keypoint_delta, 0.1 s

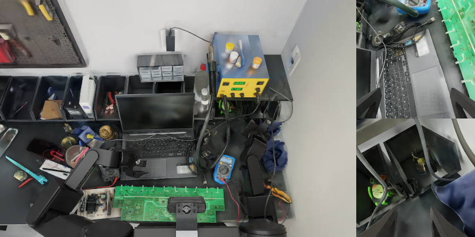R 344 1014 536, 23 47 85, 86 30 -40, 39. L -131 1007 357, 73 67 15, -16 38 -91, 84. Camera 1180, 0 87 49, 100 0 0

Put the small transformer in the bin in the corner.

R499501500494498501502502498 L500500500500502495501498504
